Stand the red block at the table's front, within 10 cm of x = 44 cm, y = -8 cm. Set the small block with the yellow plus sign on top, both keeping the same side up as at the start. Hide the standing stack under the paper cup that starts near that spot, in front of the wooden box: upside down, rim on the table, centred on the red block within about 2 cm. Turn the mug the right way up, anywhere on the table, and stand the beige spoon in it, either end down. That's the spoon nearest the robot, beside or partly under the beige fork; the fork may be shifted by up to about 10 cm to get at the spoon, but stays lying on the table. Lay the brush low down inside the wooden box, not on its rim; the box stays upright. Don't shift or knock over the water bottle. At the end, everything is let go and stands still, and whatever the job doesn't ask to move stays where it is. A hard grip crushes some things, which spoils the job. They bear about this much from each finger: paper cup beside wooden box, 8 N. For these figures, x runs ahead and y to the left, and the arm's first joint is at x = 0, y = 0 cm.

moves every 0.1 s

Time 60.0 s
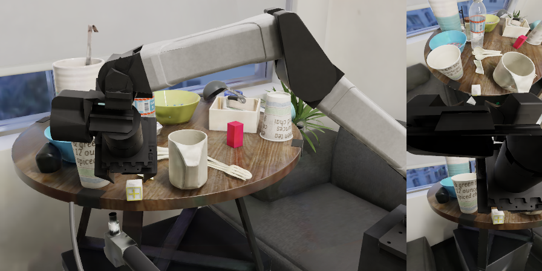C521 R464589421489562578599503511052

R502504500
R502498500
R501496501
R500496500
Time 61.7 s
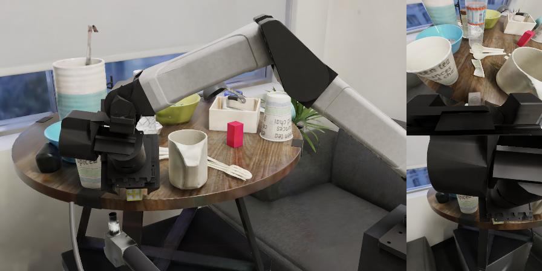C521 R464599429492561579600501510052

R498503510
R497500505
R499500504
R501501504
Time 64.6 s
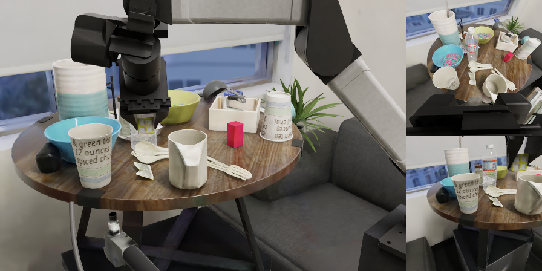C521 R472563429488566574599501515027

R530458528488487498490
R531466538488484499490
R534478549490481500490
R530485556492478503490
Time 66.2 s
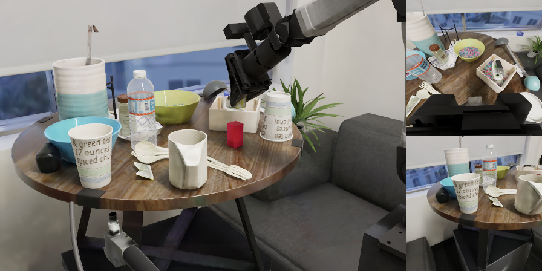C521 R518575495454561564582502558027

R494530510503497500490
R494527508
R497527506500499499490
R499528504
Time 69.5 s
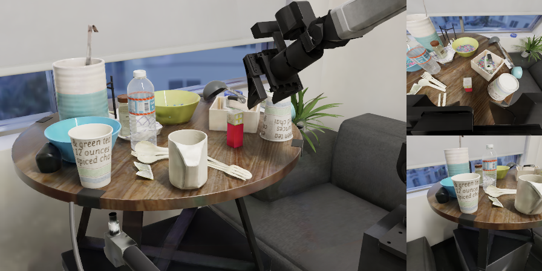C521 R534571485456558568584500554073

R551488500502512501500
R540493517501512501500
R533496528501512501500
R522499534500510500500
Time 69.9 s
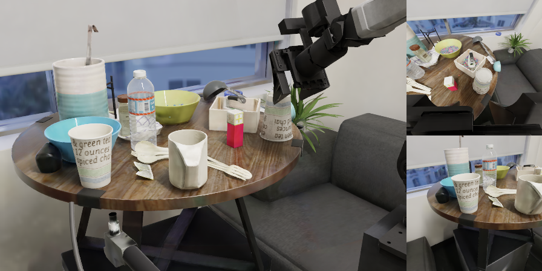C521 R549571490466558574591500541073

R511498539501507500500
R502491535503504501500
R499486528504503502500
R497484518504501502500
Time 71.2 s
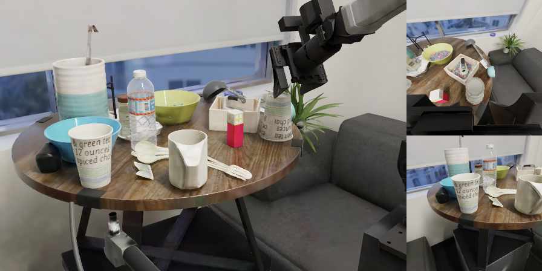C521 R550570501470557577593500536073

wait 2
R498501506501500501500
R496502512
R493508521
R492515526
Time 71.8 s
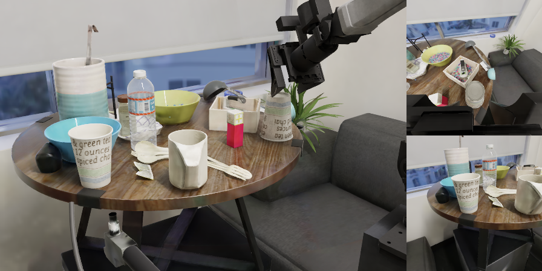C521 R549571505470556577593500536073

R492521526
R492524524
R494519520499500500500
R495513517
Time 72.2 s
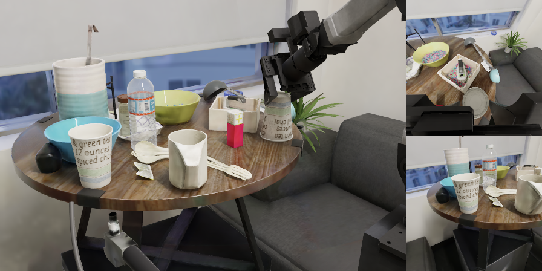C521 R546578512470558576593500536073

R497505511
R499501507
R501502503
R501503502
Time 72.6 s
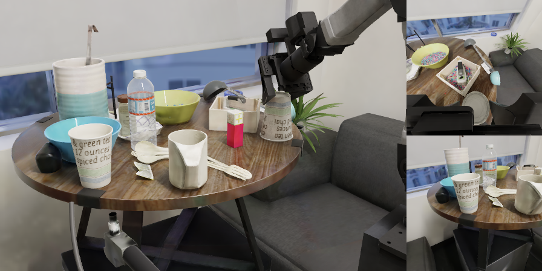C521 R545578514470557577593500536073

R501504501
R501504501
R501504501
R501504501
R501502500
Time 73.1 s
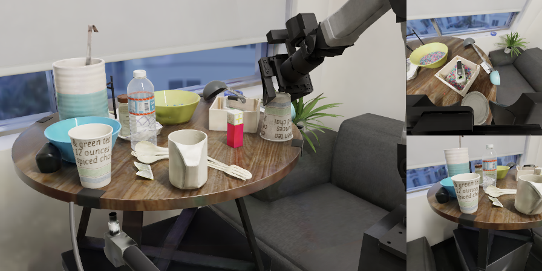C521 R546579514471557577593500536073

hold
hold
hold
R499499500500500500487
R499499500500500500487
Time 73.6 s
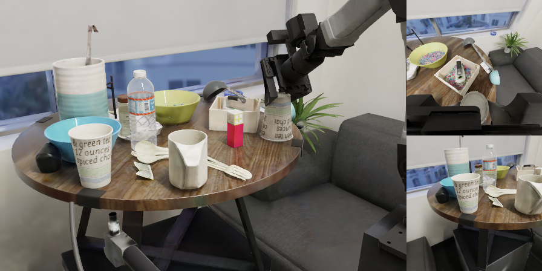C521 R546579514471557577594500535063

hold
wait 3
R502499494497500499500
R504499488493500497500
R504482487493500497500
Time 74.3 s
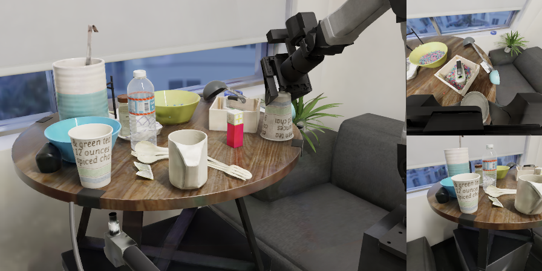C521 R546579514471559575593500535063

R504465488494500498500
R502446490497500499500
R501433490
R493431487501497500500
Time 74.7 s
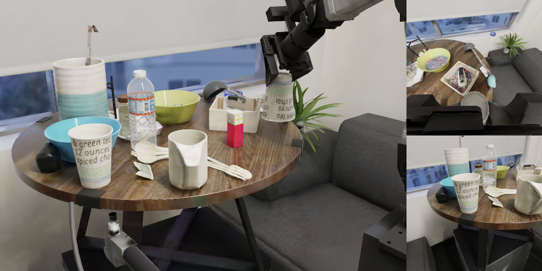C521 R546563515471559575593500535063

R486437482501495501500
R472454473500492500500
R458467466500488500500
R448485460499485499500
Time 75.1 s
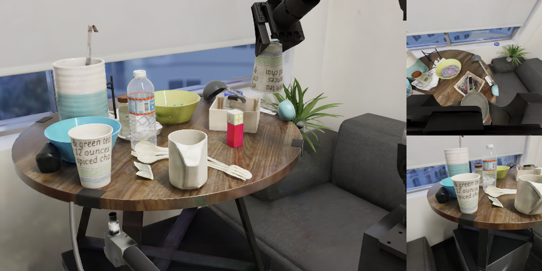C521 R535547511463555575590500544063

R446495458499485499500
R455503462498487499500
R463507466498489499500
R478510475498492499500
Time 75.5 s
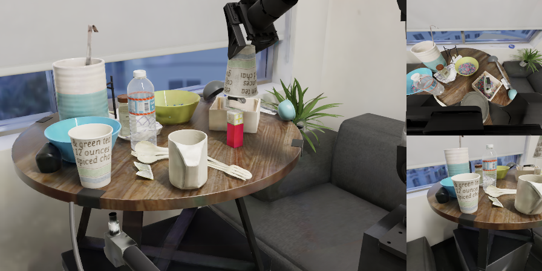C521 R519547501452555568582500557063

R487513481498495498500
R496512487498498499500
R498507491
R499504493
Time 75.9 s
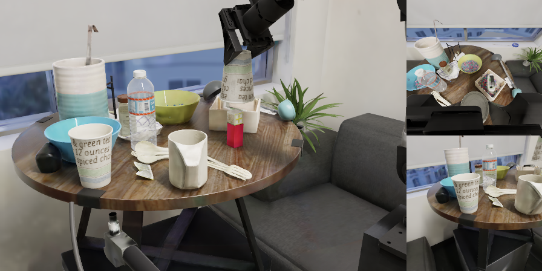C521 R517549499452557566581500559063

R499502494
R499502494
R500503493
R500501494
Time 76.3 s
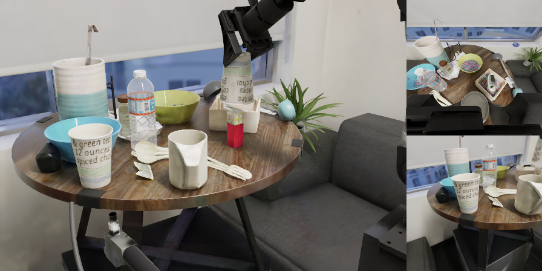C521 R517551498452558566581500559063

R500498495
R500494498
R500494499
R501497499
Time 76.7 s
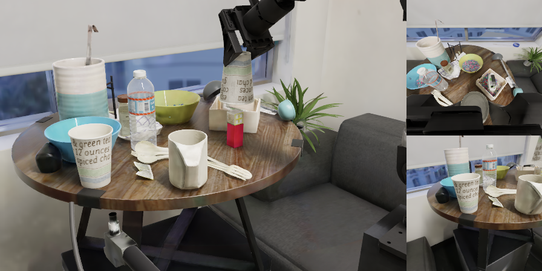C521 R517549497451557566580501559063

hold
R500503500
R500503500
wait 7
R498504503502500501500
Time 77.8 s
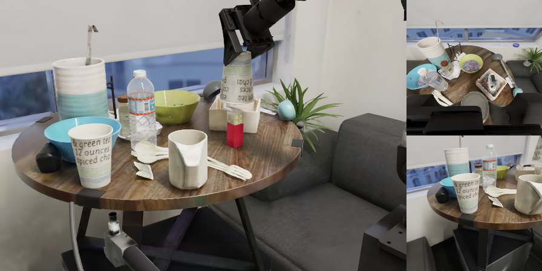C521 R517549497451557566581501559063

R496506506503500502500
R496517506503500502500
R496522505503499502500
R496528505
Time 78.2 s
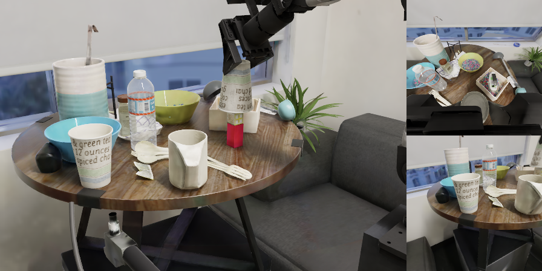C521 R516556497451556566581501559063

R497529505
R496528507503500501500
R495530507503500501500
R496534507
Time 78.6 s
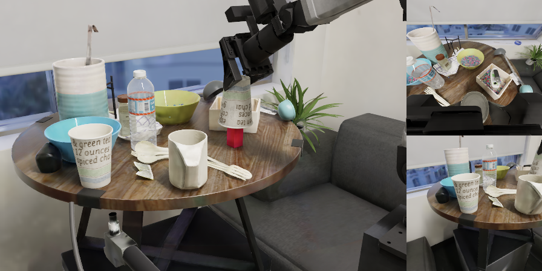C521 R517566497450555567580501559063

R497538505500500500500
R498535503
R498529504500500499500
R498521503
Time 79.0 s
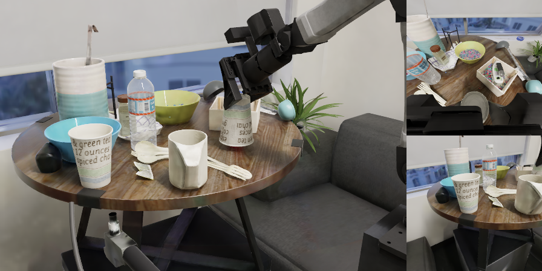C521 R517576496451557566580501559063

R498517504500500500500
R498512503
R498509503
R499508502
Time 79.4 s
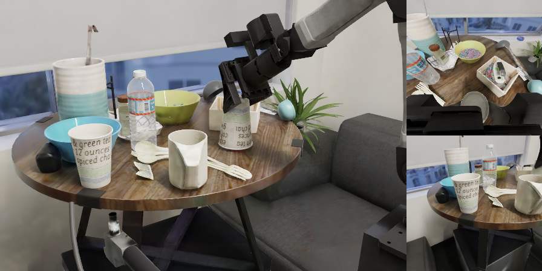C521 R517578497451556566580501559063

R500508502
R500508502
R500509501
R500508501
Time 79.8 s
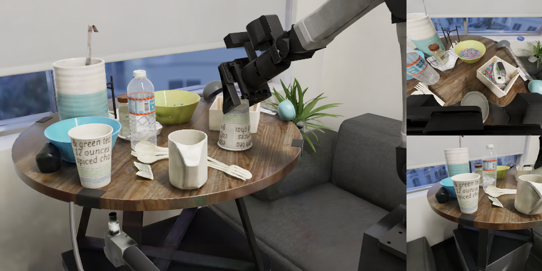C521 R516579497451556566580501559063

R500505501
hold
hold
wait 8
R501501499500500499511
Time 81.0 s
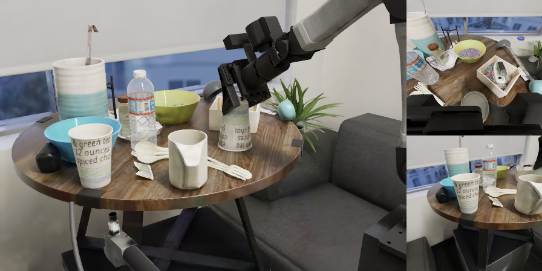C521 R516580497451556566580501559065

R501501499500500499511
R501500499500500499507
R501496499
R500495500
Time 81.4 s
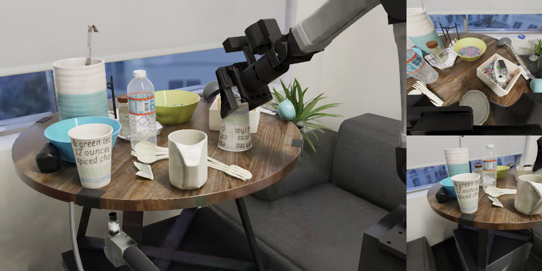C521 R516581497451558565580501559074

R500495500
R500495500
R504493495500500500500
R509492489498500498500
R515482481
R520472474
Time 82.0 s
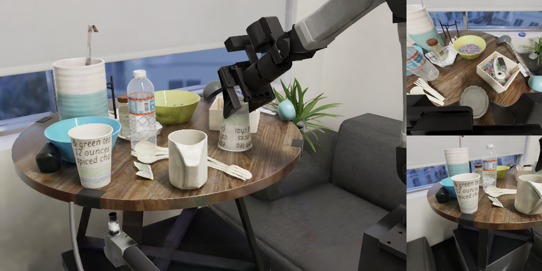C521 R519580494452560564580501559074

R525474463497500499500
R528482455495500497500
R526500445489499493500
R523515438483499490500
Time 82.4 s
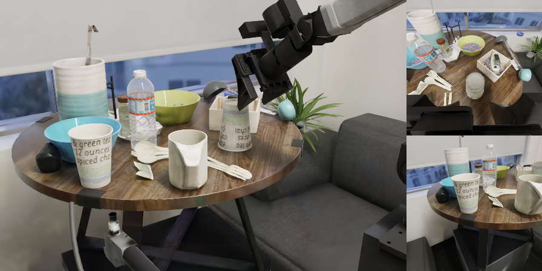C521 R526572481453563562580501560074

R511524441479498486500
R503526446477498484500
R487526462478497483500
R471524479480497483500
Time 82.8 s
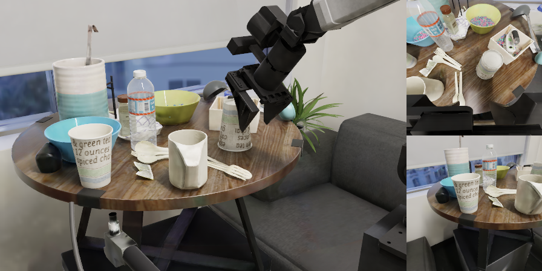C521 R524579466461581543576502565074

R458525498485498485460
R453526508488499487460
R459522514492501491462
R465518518495502495484
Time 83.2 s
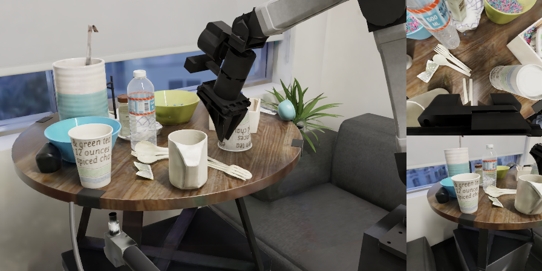C521 R508588468470590531574501568020

R477512515498502497500
R484508513
R491505507
R495503503
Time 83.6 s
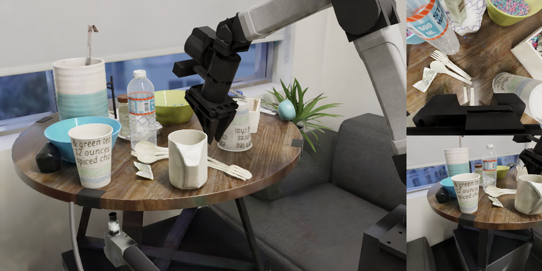C521 R503590472472591530574500567023

R497502502
R497501502
R496501502
R496501502
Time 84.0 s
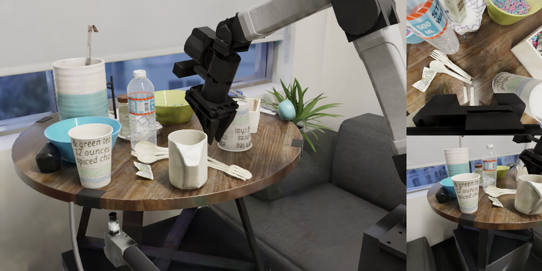C521 R503590472473591530574500567023

R496501502
R497501501
R498501501
hold
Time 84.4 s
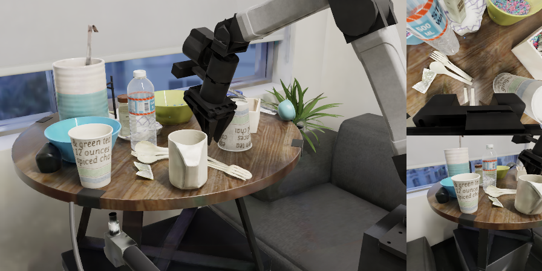C521 R503591472473591530575500567023

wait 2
R496504503501500502500
R492509505502500503500
R491518505
R492525505501500501500
R496528502499501500500
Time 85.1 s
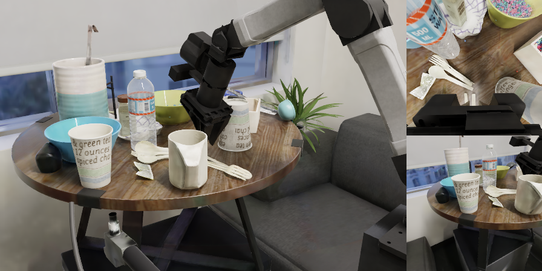C521 R500595474471590532575500566023

R499527500
R502522498499502499500
R503517497
R503512498
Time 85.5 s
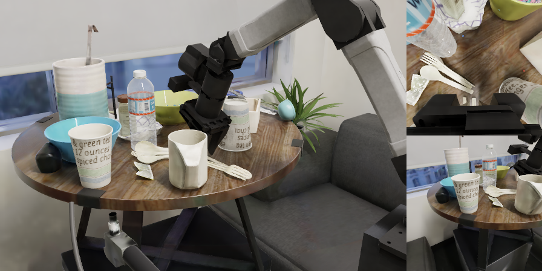C521 R500600474472591532576500565023

R503509498
R502507498
R503507497
R504507497
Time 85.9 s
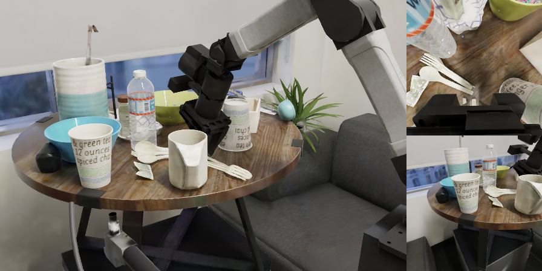C521 R499600474472590532576500565023

R504507497
R503506497
R501503498
hold
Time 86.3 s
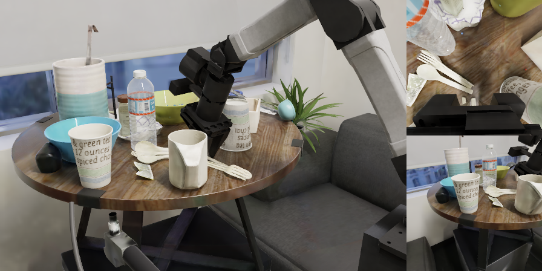C521 R500601474473591532576500565023

R501502499
hold
R501502499
R501502499
R501502499
R501502499
R501502499
hold
R501502499
R501502499
R500502499
R501503499
R501503499
R501503499499500500477
R501503499499500499477
R501503499499500499490
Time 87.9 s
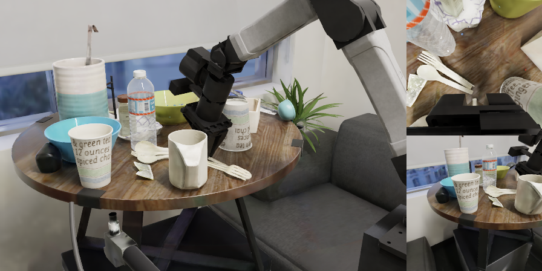C521 R500601474472591532576500565008

R501503498499500499492
R501503499499500499492
R501503499499500499492
R505502503504499495492
R509501508509498491492
R509498511514496487492
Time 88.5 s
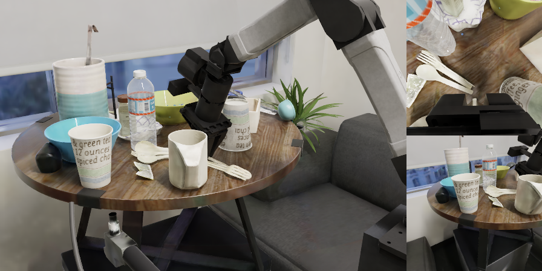C521 R500601474474590535576496565008

R510497513518494485492
R511495515521493483492
R512494517522492483492
R512494517522491484492
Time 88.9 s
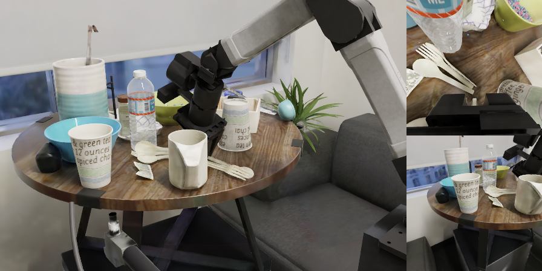C521 R500601474482586548567476570008

R510495515520489485492
R512497513515488488492
R513499510510487491492
R516497507502488495492
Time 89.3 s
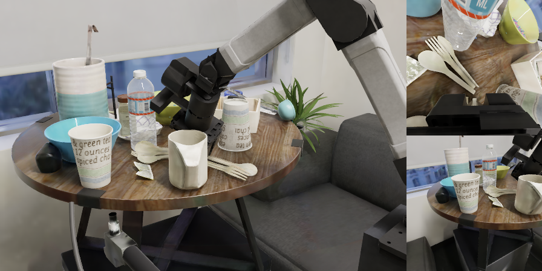C521 R499601474481581556555462574008

R519496503496489498492
R518485505493492502492
R517474506490494505492
R515469507492497505492
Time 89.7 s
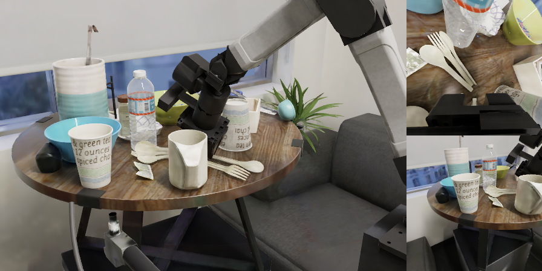C521 R503601475477584549551467580008

R507464506495497507492
R499465503498497507492
R494467503501496507492
R493469505502497506492
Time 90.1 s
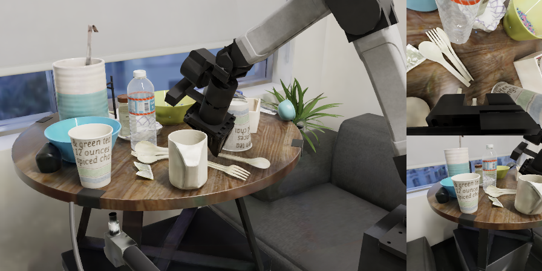C521 R505599475475586544551473582008

R494469506503498506492
R494469507503498506492
R494469508504498506492
R494471508504499506492
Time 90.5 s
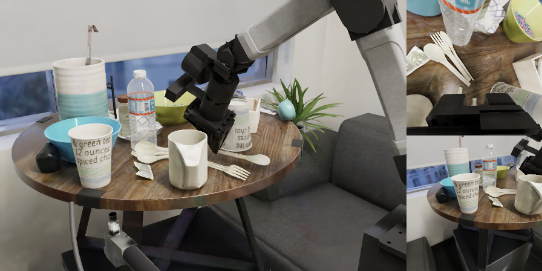C521 R505596475473585544550473582008

R495478508503500504492
R498490504
R501502500
R504508497
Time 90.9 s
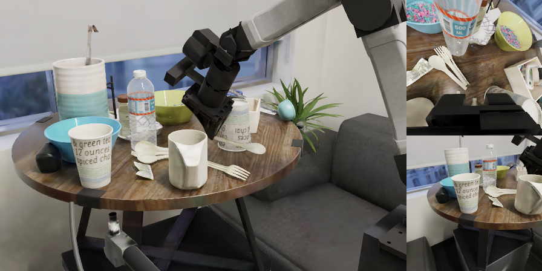C521 R503590477469583547551473581008

R504508497
R503508498
R502507498
R502507499
R502507499
R501506499
R502506499
R501506499
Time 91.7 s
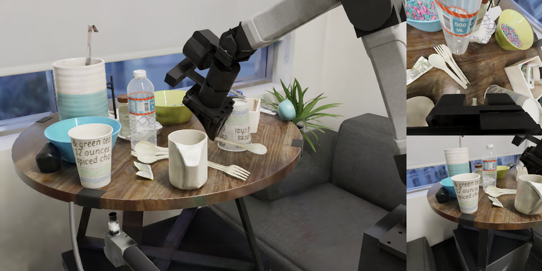C521 R503590477470583546551473582008

R500500498500500501492
R498493497501500503492
R495474495502500508492
R491454494505500514492
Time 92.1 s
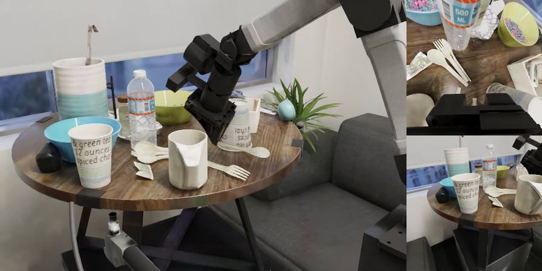C521 R505592475471584545551474582008

R486426493508500521492
R482406493511500526492
R477394495513499530492
R475394494513498531492
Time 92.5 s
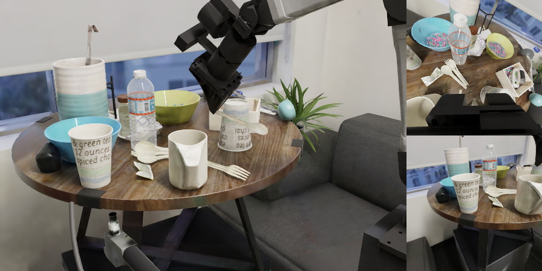C521 R503569474455573552556477580008

R472401492513497532492
R469404490513496534492
R468410487514495536492
R469414485514494538492
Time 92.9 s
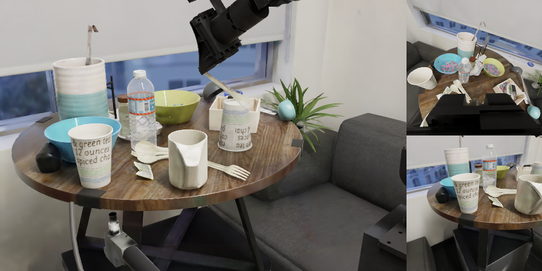C521 R496547472436551558559483579008

R472429480514493538492
R474440477514492538492
R474456472513490536492
R474462468512489536492
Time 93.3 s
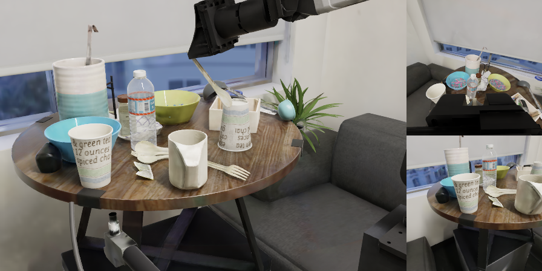C521 R490540466422525557557491582008

R474467463511488534492
R475468460510487532492
R478469462508488528492
R481470467507489524492
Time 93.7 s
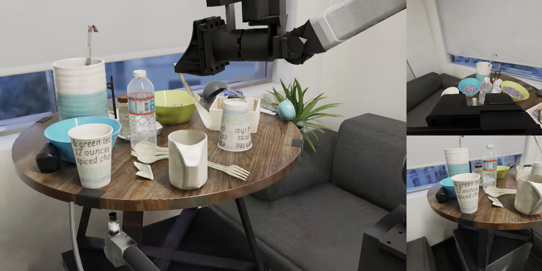C521 R483544455413507548548497588008

R486472475505492519492
R489478481503494514492
R492482487502496510492
R494485491501497508492
